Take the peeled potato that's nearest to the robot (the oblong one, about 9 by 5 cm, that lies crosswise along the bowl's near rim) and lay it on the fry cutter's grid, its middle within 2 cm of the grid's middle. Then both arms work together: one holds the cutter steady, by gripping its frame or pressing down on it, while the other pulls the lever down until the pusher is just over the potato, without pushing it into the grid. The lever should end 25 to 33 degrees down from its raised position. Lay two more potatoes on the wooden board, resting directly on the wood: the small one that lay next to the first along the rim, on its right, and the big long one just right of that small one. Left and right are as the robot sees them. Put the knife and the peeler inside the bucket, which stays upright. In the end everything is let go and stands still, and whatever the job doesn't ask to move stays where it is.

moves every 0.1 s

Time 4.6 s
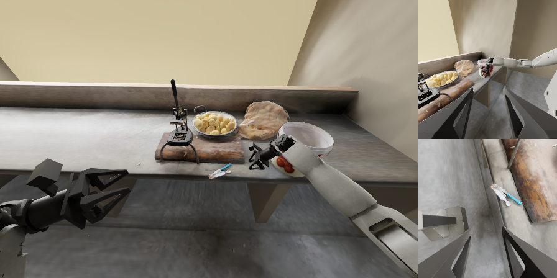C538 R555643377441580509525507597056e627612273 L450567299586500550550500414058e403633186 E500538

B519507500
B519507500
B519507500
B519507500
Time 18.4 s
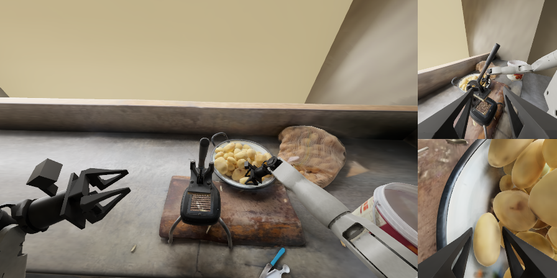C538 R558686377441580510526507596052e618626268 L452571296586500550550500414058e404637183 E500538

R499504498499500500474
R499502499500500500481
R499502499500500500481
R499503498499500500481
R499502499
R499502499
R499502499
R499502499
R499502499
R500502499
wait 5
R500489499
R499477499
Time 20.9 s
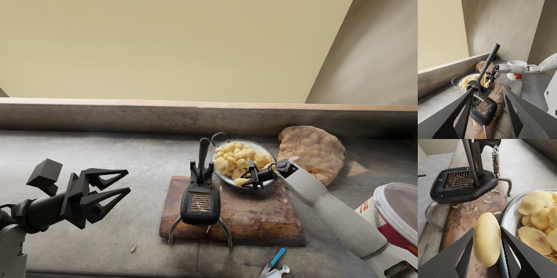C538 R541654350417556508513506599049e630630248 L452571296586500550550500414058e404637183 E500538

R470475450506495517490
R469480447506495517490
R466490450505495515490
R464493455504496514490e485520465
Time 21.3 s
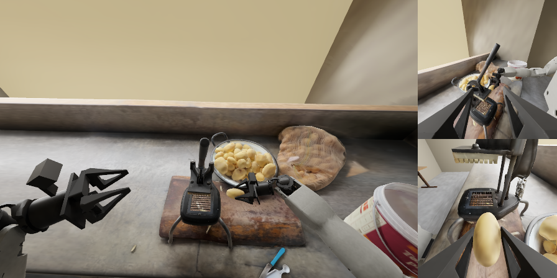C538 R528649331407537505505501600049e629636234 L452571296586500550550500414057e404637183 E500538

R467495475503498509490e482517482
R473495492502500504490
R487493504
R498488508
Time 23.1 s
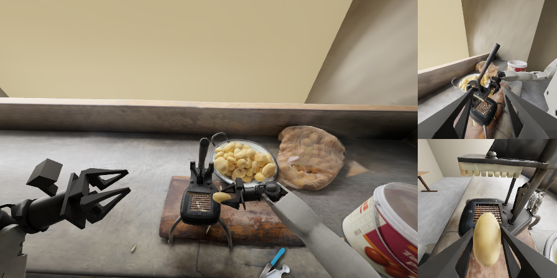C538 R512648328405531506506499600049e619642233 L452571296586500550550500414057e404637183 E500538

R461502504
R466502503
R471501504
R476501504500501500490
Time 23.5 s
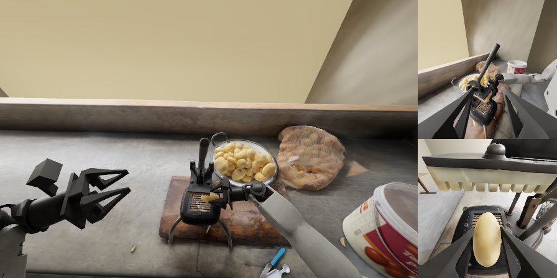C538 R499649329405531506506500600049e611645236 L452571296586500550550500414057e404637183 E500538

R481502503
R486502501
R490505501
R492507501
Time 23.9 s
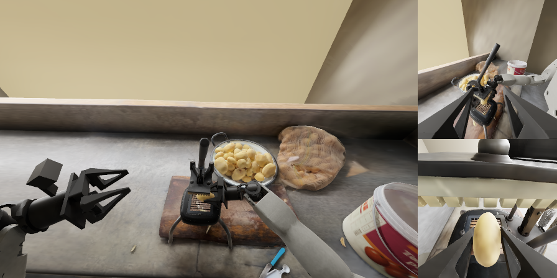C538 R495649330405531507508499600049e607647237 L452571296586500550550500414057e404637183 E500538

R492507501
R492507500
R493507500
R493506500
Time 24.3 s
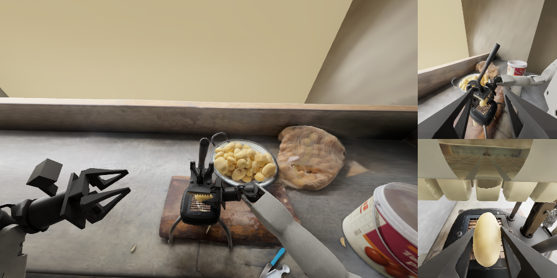C538 R492652330405531507508500600049e605647237 L452571296586500550550500414057e404637183 E500538

R494505500
R496503500500501500514
R498501500500501500509
R498502499500500500508
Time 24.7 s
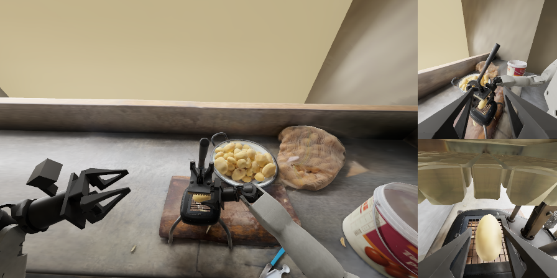C538 R491652330405530508508500600058e604647237 L452571296586500550550500414057e404637183 E500538

R499503498
R499504498
R499503499
R499502499
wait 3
R511498499 L504499502502501501500
R522497498 L509499505504502501500
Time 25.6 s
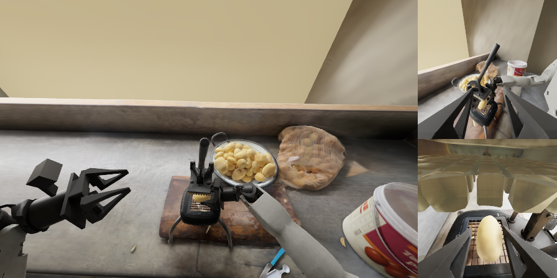C538 R492651330405530508508499600058e605647237 L452570296587499550550501413057e404637183 E500538

R532496497 L513498507505503501500
R540497497 L513497508506503502500
R538498495 L512496508507503502500
R534500487499503498500 L514497509507504502500
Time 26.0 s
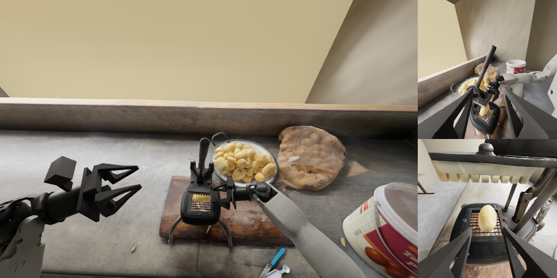C538 R506649330405530509509499600058e614644233 L458570299589497545545509411057e403637188 E500538

R532501481498507496500 L516497510508504502500
R532503474498509496500 L517496511508505502500
R520505480498505497500 L510496507505503502500
R517508477497506497500 L510496507505503502500
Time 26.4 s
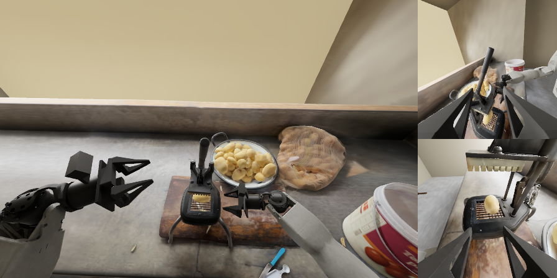C538 R517650323408535518519500598058e624642221 L464568302592495540540518410057e401637195 E500538

R518507476497510496500 L513496509508503502500
R512504477498507498500 L511499507505503501500
R514511473497507497500 L509496507505503502500
R513512476497513495500 L517496510509504503500
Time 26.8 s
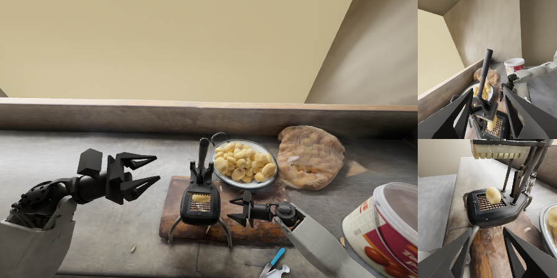C538 R522651317413539529532501595058e627640209 L469568305593494536536526410057e400637201 E500538

R510509471497517494500 L525496515512506503500
R505516467495516493495 L526493514513507503500
R501513474496510496495 L513494510508504502500
R499511476496511497500 L513494509508504502500
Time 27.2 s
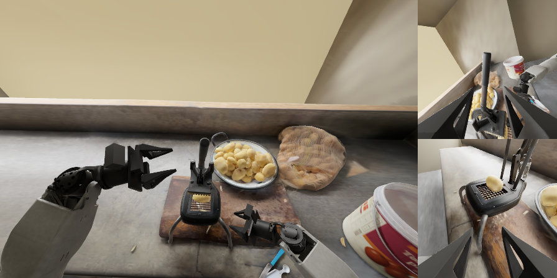C538 R525656307423547544550502586053e626639192 L477566310596493528528539413057e399637213 E500538

R502513478497516495500 L518497509506503502500
R500515471497518494500 L524498510505503502500
R493519469494516495500 L522494508503501501500
R493518477495516496500 L523494508
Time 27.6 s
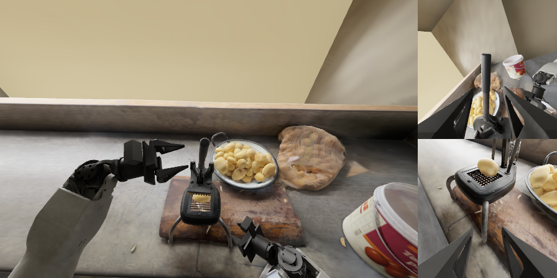C538 R526662299441555558570499572053e618640178 L486566313597494524525544414057e400636221 E500538

R489517494498510498500 L523496507
R485516503499503500500 L520496505
R488515510 L516496504
R492511512 L513497504
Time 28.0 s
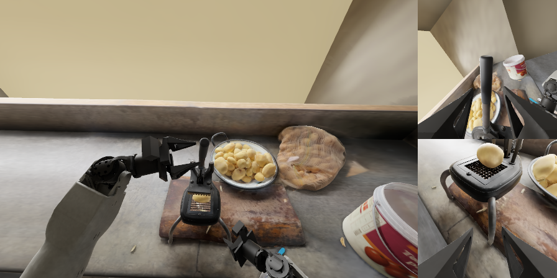C538 R521668299444557560574500568053e610643175 L493566315597494524524544414057e402637226 E500538

R493507512 L510498503
R494505510 L508498502
R494504507 L507499502
R495504507 L506499502
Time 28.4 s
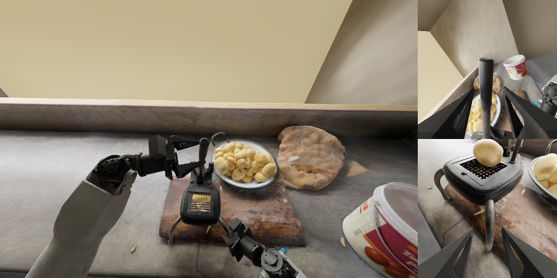C538 R519670302445557561574500568053e607645178 L496565316597494524524544414057e403638229 E500538

R496504507 L505499502
R496503506 L505499502
R496503506 L506499502
R497502504 L504499501
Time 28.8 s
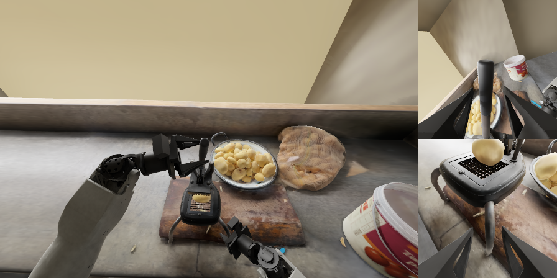C538 R517672304445557561574500567053e606646179 L498565316597494524524544414057e404638230 E500538

R498501503500500500460 L502499501500500500460
R499499502501500500460 L501500501500500500460
R499500501500500500460 L501500500500500500460
R498500499500500500481 L501501498500501500476
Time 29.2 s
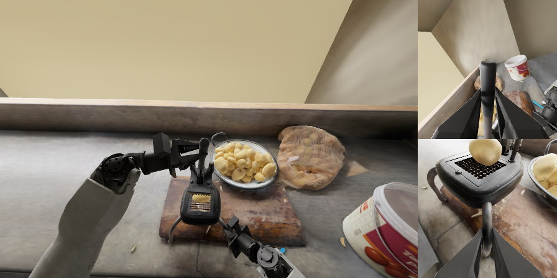C538 R518672305446557562575498567018e606646180 L498564317597493525526545414024e404638231 E500538

R498500499500500500483 L501501498500501500476
R498499499500500501483 L501501499500501500476
R498500499500500501483
hold
hold
hold
R498499500
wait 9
L500505494503500500490
L499509488506500500490
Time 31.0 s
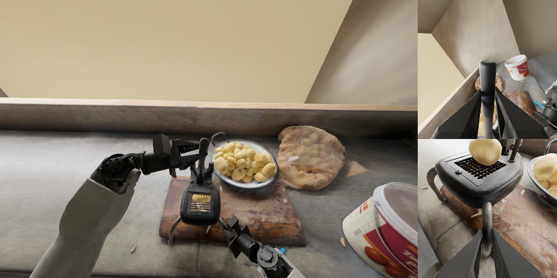C538 R518672305446557562575498567018e606646180 L498565317597492525525547416024e404638229 E500538

L499515483508500499490
L499517481509500500490
L498519480509500500490
L498520481509500500490
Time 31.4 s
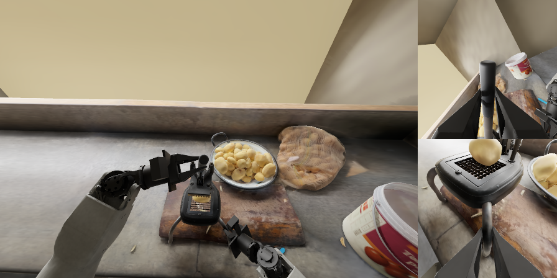C538 R518672305446557562575498567018e606646180 L498571310597488523526558422024e405640218 E500538

L498521481508500500490
L498521482508500500490
L498523482508500500490
L498524482509500499490
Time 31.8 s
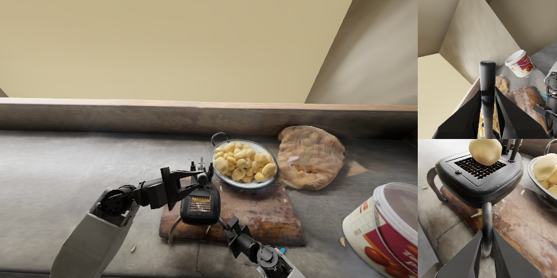C538 R518672305446557562575498567018e606646180 L497578303596485521526567431024e407642206 E500538

L498525483508500500490
L498525484508500500490
L498523485507500500490
L498521488506500500490
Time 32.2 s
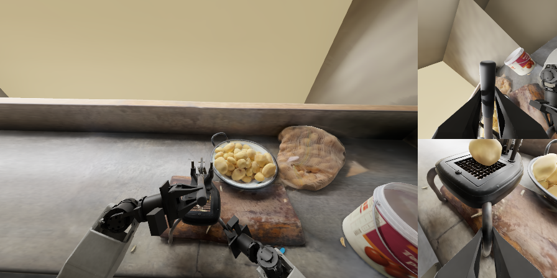C538 R518672305446557562575498567018e606646180 L497586297596481519527575439024e410643195 E500538

L498518490505500500490
L499511495
L499509496502499500490
L499509496502499500490
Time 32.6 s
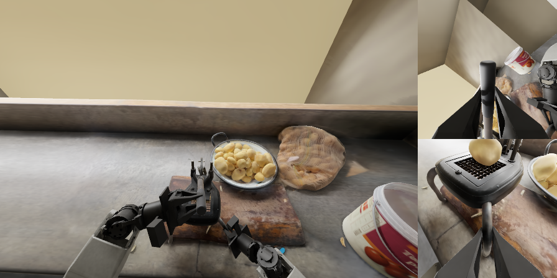C538 R518672305446557562575498567018e606646179 L497590295596480518527578443024e413643190 E500538

L499510495502499500490
L498509496502500500490
L498509496502500500490
L499508496
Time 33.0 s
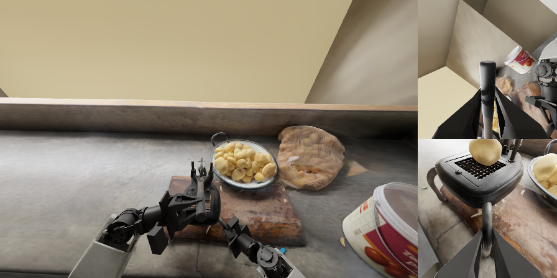C538 R518672305446557562575498567018e606646179 L497593293596479517527580446024e414644187 E500538

L499507496502499500490
L499505498
L499503499
hold
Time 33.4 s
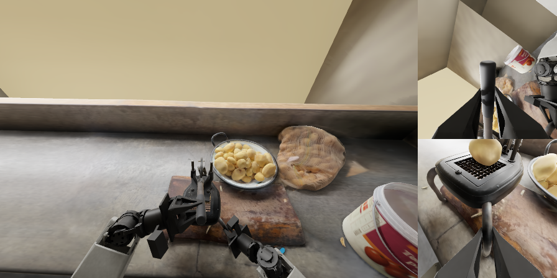C538 R518672305446557562575498567018e606646179 L497594292596478517528581448024e416644185 E500538

hold
hold
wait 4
R499500500500500500525 L499501500499500500528
R499499500500500500525 L499501500499500500528
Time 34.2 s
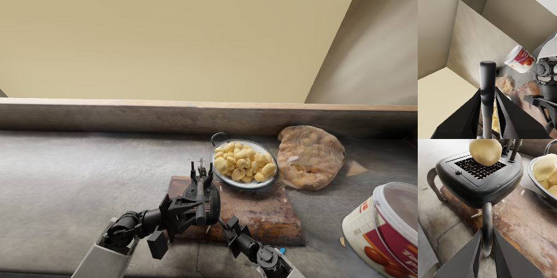C538 R517672304445556562574499567029e605646179 L497595292596479518527580447035e416644184 E500538

R499500499500500500522 L500500501500500500526
R504501501 L499496502502500499507
R504501501 L499496502
R502501500 L499497501
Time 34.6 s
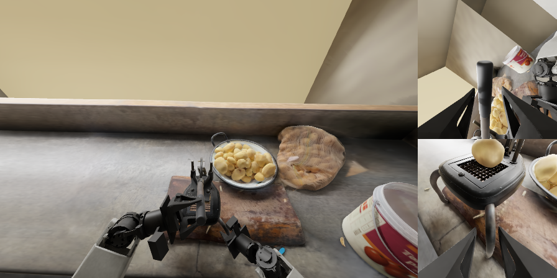C538 R516672304445556562574499567041e605646179 L497595291596480517526580447051e415643184 E500538

L499498501
R508493492 L490501499
R515485484 L481504497
R528477485499494498500 L466508494
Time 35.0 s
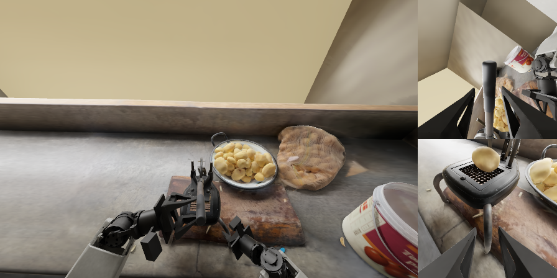C538 R520667301444556561574500568041e609644179 L492594291596478517527581449051e413641182 E500538

R535477487497488496500 L458514492
R543479510497479493508 L455515491
R545479531498473491508e580470579 L457515491
R547481544497468490510e581462600 L468512493e492488483
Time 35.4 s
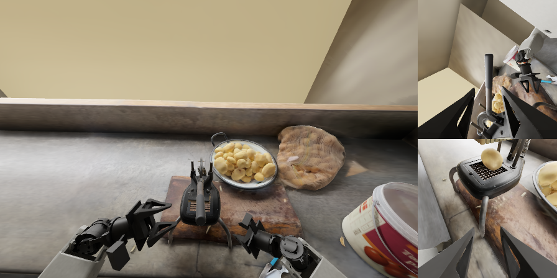C538 R530662301435561545557500582049e627637188 L475599288596479517527581448051e404634175 E500538

R555481552497464488506e579451610 L477510495e502496488
R561480559496460486509e572444618 L489504498
R566479565495455485506e562440625 L496502499
R575480580495463477505e550440626 Le514509498
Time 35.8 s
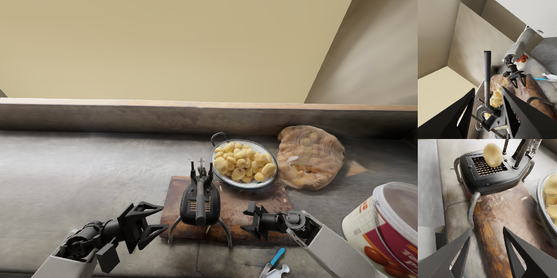C538 R537661309431567528536498593059e640631208 L471601287597480517526581447051e405633172 E500538

R585480595496470468500e540439628 Le518512499
R594481612498478460500e530440632
R600483626499484453500e520439636 L500498501
R606485641500490447500e510439641 Le514509501
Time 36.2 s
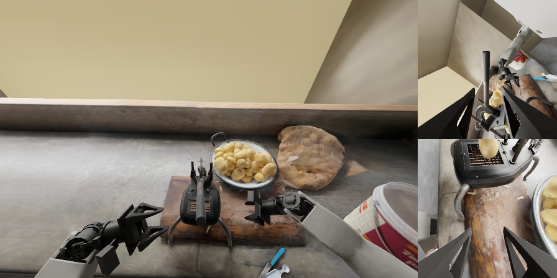C538 R542661320436575519523495597060e643626224 L471602287597480517526581447051e409636172 E500538

R611486653502494441500e500438645 Le520512501
R617487666503498435506e489438649
R623487679505502430506e478437654
R617485667505503435505e476443640 Le516509502
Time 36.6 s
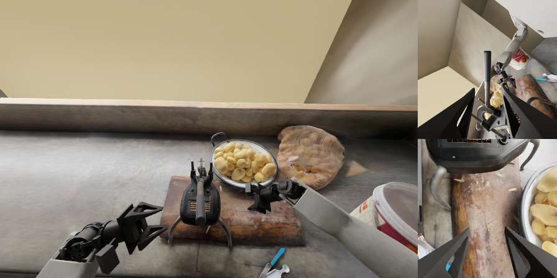C538 R549663331449584517518491598065e644622237 L470601287596480517526581447051e413638172 E500538

R617489668506504434500e468448635 Le521512502
R616492669507506434500e460453631 L499498501
R609500660507506440500e456463618
R600507649506506446500e453472605
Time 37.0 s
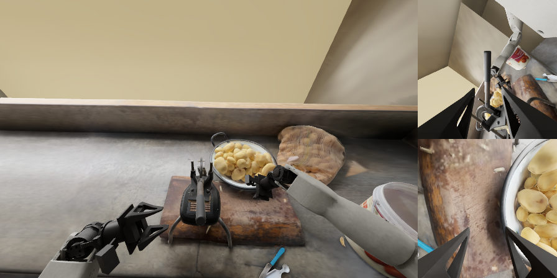C538 R560667347469593519515485598066e642617251 L470601287596479517527581447051e418641173 E500538

R587512633506506453500e451481591 Le520510503
R573517614505506461500e453488575 Le524512504
R557510589504505470500e461490559 L501497502
R536502561502503480500e472492542
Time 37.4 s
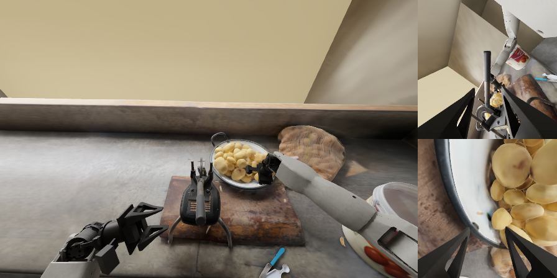C538 R578673373502597524513476596066e633615266 L470601287596479517527581448051e422643173 E500538

R515496534501501491500e484495524
R500495511
R499498501
R501502498
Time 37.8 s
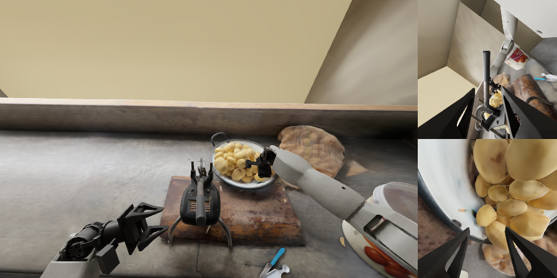C538 R579670380506596526512474596066e629613272 L471601287596480517527581447051e422643174 E500538

R501502498
R501503498
R500502498
R500502499
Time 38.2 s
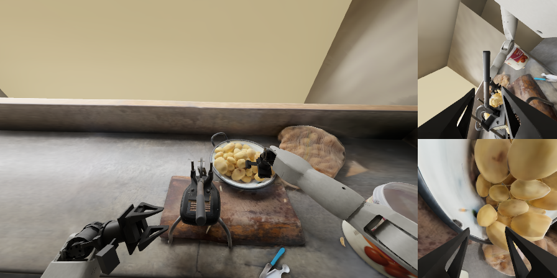C538 R579671380506597525512474596066e629614272 L471601287596480517527581447051e423643174 E500538

hold
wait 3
R501508502
R502516504500499500500
R503523505
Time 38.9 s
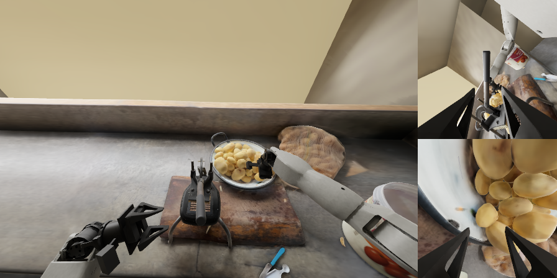C538 R582674381507597525512475596066e628614272 L471601287596480517527581447051e423643174 E500538

R500523504
R498520504
R498511502
R499509502
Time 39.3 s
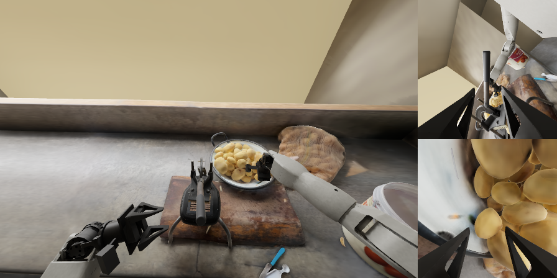C538 R582681382506597524512475596066e625617272 L471601287596480517527581447051e423643174 E500538

R499508503
R499509504
R499509502e492508498
R499508502e493507498
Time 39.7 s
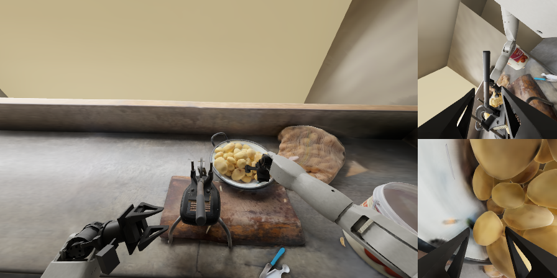C538 R582684383506597524512475596066e624618272 L471601287596480517527581447051e423643174 E500538

R498510501
R499507502
R499504502
R499502501501499500463
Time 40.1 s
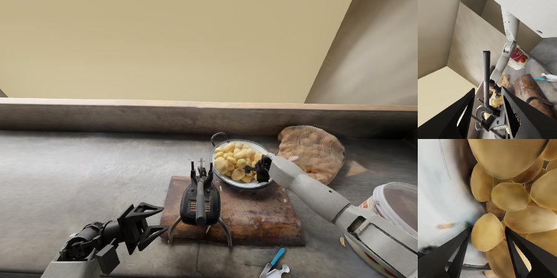C538 R582686383506597525512474596063e622619272 L471601287596480517527581447051e423643174 E500538

R499502500500499500463
R500501500500500500471
R499501500500500500472
R499501500500500500472
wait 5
R498491498
R496480497
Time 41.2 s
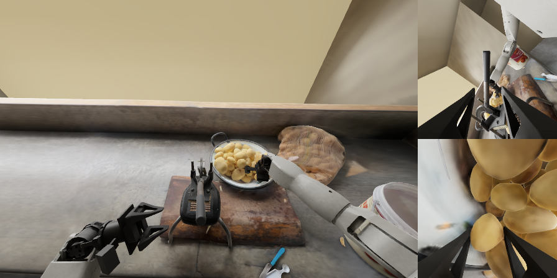C538 R581686383506597525511474596059e623619272 L471601287596480517527581447051e423643174 E500538

R494465496
R492454495
R488459489501500504490
R484468485502500507490
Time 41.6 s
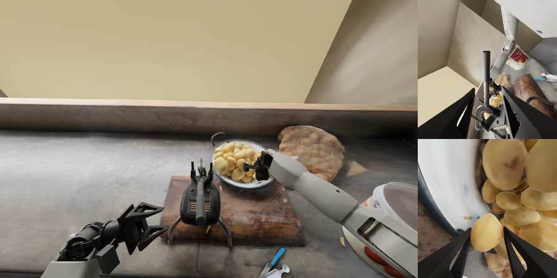C538 R575674378502597523511477597059e627617271 L471601287596480517527581447051e423643174 E500538

R486481482501500507490
R485494475500500507490e506512480
R481500470499500508490e504516476
R478503465498500509490
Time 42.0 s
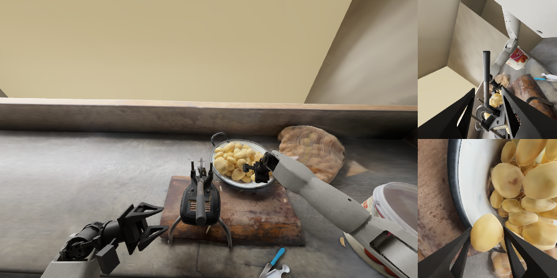C538 R569671368492597523515479597059e629620264 L471601287596480517527581447051e423643174 E500538

R485500477499500506490
R486498479500500506490
R485497478501501507490
R481494473501501509490e500516474
